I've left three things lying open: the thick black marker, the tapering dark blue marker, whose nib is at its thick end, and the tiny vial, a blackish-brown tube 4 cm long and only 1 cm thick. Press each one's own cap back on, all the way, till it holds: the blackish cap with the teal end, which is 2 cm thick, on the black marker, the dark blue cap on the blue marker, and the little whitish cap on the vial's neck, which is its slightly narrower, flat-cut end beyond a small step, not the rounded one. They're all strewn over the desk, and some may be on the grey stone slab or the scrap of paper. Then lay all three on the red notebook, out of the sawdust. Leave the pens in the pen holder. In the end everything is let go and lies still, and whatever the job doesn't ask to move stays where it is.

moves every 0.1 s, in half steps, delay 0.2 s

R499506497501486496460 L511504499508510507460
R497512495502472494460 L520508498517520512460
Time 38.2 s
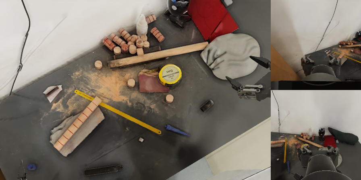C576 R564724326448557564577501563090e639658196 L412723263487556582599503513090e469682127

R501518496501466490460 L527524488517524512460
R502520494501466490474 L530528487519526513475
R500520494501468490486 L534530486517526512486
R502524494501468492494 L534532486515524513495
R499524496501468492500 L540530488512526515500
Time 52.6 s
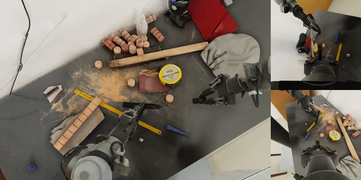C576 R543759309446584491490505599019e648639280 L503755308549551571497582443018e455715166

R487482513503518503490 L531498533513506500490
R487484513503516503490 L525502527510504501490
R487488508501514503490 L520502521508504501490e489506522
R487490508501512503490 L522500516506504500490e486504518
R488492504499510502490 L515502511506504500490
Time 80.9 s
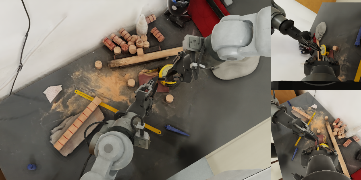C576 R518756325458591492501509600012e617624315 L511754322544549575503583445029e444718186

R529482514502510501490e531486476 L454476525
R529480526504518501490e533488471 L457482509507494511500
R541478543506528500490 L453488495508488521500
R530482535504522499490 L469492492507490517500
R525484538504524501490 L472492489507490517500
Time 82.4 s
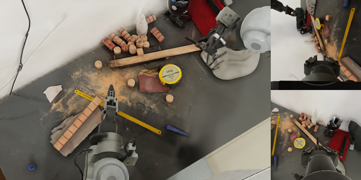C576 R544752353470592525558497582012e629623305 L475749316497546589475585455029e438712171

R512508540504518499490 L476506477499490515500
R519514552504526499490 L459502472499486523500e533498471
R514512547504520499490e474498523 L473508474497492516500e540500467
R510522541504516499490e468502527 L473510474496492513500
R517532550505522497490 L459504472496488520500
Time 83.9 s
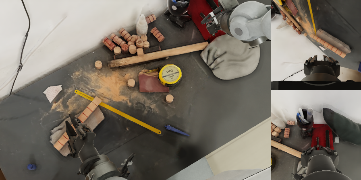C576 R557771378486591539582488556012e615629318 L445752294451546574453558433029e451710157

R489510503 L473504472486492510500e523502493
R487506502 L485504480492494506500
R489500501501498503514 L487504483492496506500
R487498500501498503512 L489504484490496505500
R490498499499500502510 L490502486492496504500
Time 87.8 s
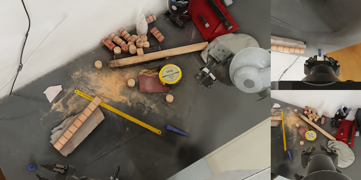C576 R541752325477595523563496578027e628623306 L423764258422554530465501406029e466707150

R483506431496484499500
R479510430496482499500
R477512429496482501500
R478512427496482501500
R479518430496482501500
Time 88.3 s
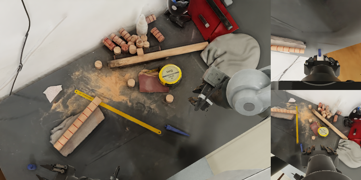C576 R535754308474595516551499586027e622623311 L423764258421554530465501406029e466707150

R479522436496482501500
R483524444496484499500
R487518456496488499500
R489520469498492499500e475522519
R492522480500494500500
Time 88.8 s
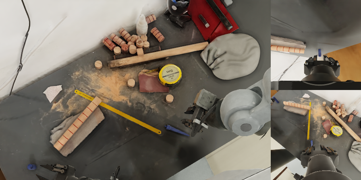C576 R530758294471595510540503591027e613626318 L423764258422554530465501406029e466707150

R494522485
R495518490
R496514492500496500500
R497514495
R499512496
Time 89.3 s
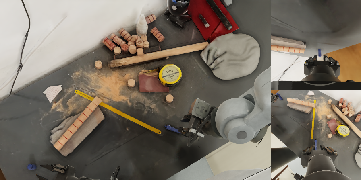C576 R528762290470595508537504593027e608631322 L423764258422554530465501406029e466707150

R497512495
R497512497
R499508497
R500504500
hold
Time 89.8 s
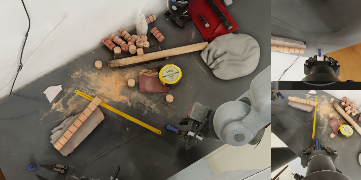C576 R527764288471595508537504593027e605633323 L423764258422554530465501406029e466707150

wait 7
R496516501 L486508504
R493530502 L474516508
R496524499 L477512507
R497520497 L481510506
R494522498 L481514506501498498500
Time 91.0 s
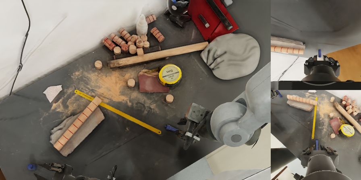C576 R526768289471595508537503593027e603636324 L420766259421554530465501406029e465708151

R496524499 L479512506
R498516499 L485506506
R498512499 L488506504
R496510499 L488506504
R496512499 L488506504
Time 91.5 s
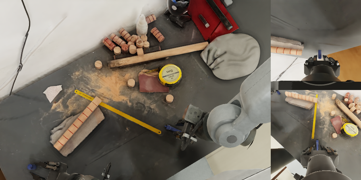C576 R525772289471595508537503593027e600640326 L417768260422555529466501406029e464709152

R496510499 L491506503
R498510499498498499491 L491506503500500500494
R498510499497498501491 L491504503500500500494
R499508502500500500488 L495502503502500501490
R503506499500500500492 L497502501500500500493
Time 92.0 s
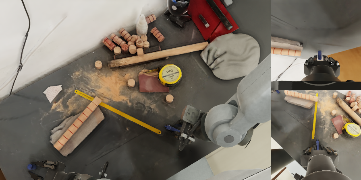C576 R524775289470595507536504593021e598641326 L415770261422555529466501406024e463709153

R503504497498500499483 L498502499500500500478
R504502495498500499486 L500500500500500500481
R504502495498500499487 L500500500500500500484
R506502496499500497487 L500500500500500500484
R506502496499500497487 L500500500500500500484
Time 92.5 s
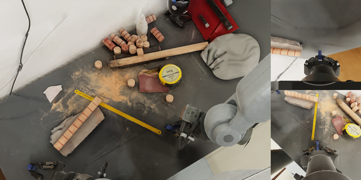C576 R524775289470595508536504593014e598641326 L414770261422555529466501406017e463709153

R503502497
R503502497
R505502497
R505502497
R505502497
R505502497
R503502497
R503502497
R505502497
R505502497
R503502497
R503502497
R505502497
R504496499 L495478515
R506488500 L490456530
R506484506 L505444550510506495490
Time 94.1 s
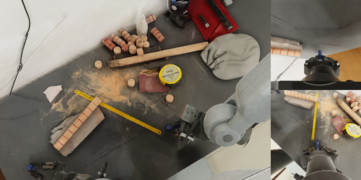C576 R524775289470595507536504593014e598641326 L414770261422555529466500406017e462709154

R503482511 L524450556518510491490
R503486511 L521466539513510494490
R502484513 L529474539518514491490
R505482516502498501490 L541474547523518487490
R502486513 L530482529516512490490
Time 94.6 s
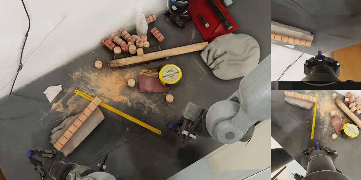C576 R526772290471595507536504593014e600638325 L418759273428555541459513410017e461710155

R503484516502498501490 L529484528516512490490
R506480519502494501490 L542484539521516486490
R507476530504494499490 L555480545524520485490
R507476530504496499490 L556482546525520483490
R502482520 L536490526516512490490
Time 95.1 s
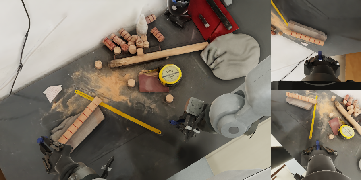C576 R528769294472596507532503595014e604633324 L429755283442554561449534421017e457707151

R503482522504496501490 L534492526514512490490
R507480523503494499490 L549490537520518485490
R508478532504494499490 L556490540521520482490
R506478532504494501490 L559494538519520481490
R505484523 L538496525512512489490
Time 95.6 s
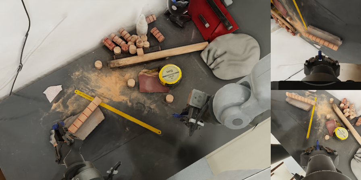C576 R529765299472596507527501596014e608627321 L441752293459548578445555437017e454705150

R504484527504498499490 L537496527512512489490
R508482528504494499490 L555494537516518482490
R505484525 L542498526513514487490
R506484527504498499490 L540498526511512487490
R506484527503494499490 L554496535513516481490
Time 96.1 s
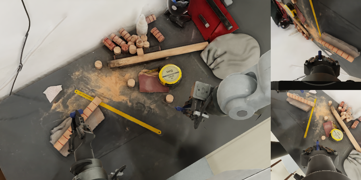C576 R531761303472596507523500597014e611622319 L453751301476542588445569452017e451705151

R503486524 L541496528509514486490
R503486528504496501490 L544500527509514486490
R506484525504494499490 L556498533511516480490
R505484525e493470496 L544500525507512485490
R505484525504496501490e489466496 L544498525507514485490
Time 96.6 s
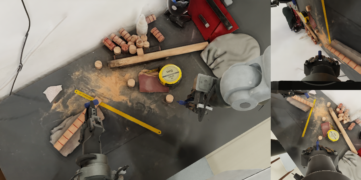C576 R533758308473596507518498598014e613617316 L466750308495535593452581467017e450707154

R508484528504494499490 L559496532509518480490
R506486527504496499490 L544498527507512485490
R502484526504494499490 L544498525505512485490
R506484527503492499490 L560498528505518478490
R504486527504494499490e486470498 L549496525506514483490
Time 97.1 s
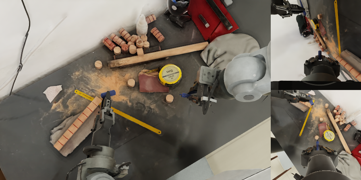C576 R535756312474596507514497599014e612611315 L478749315511530595461589477017e450710159

R503486528504496499490e482470498 L547500524503514484490
R506484527505492497490 L563500527503518478490
R502484526504494499490 L549496525504514482490
R503486524504494499490 L550500521501514484490
R505486525504492499490 L563498521502518480490
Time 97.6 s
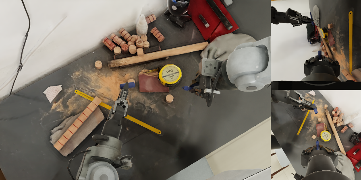C576 R536753317474596507509495599014e610605314 L491748321529523593474595485017e450714166

R503488524503494499490 L554496520504514482490
R501488523503496499490e484478499 L549500516501514484490
R499488521504494499490e482478498 L554498514502516482490e498512533
R501488517504494499490 L548496514501512484490
R500492513 L531502508501508490490
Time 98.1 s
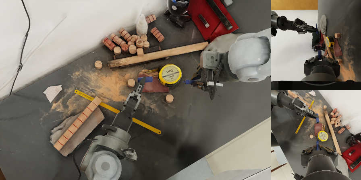C576 R537750322475597507504493600014e609602313 L505747325545515588489599489017e452717173

R496494511 L528498503502506494490
R495494509502496501490 L525498500500504494490
R493494508 L528494499500504494490
R492494510 L521496499501504496490
R493494508502498501490 L519496500501504496490e492502510
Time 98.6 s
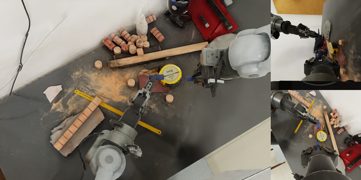C576 R537749323475597508501493600014e608600312 L512747326550511586495599490017e452719177

R492494506 L516498501e490500511
R492494506 L513498500501502498490
R494494506502498501490 L513498498501504496490
R494494506e489490501 L513498500
R494494506e489492501 L510500501
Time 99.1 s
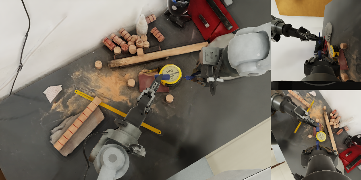C576 R537749324476597508500492600014e607599313 L516747326553509584497600491017e452719179

R496496505 L508498501
R497498503
R497498503
R497498503
R497498503
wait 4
R498498499500496500490 L502500501498502499490
R496500499 L504500501500504500490
R494500500 L505498504
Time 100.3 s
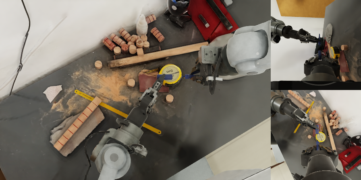C576 R536748325475597508499492600014e605598313 L518747326554509584498600490017e452719180

R488500498 L510500501
R489502496 L515502499
R489502496 L515502499
R488500498 L515504499e493500508
R487500500 L515504499e491500508
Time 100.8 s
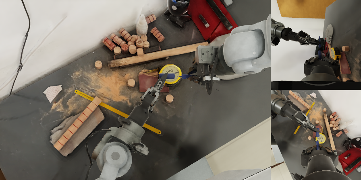C576 R533748325475596508499492600014e604598314 L520746327555508583498600492017e452720181

R485502499 L513504498
R488502498 L511506497
R488500498 L513504498
R490500499 L513504498
R490502499 L511504497
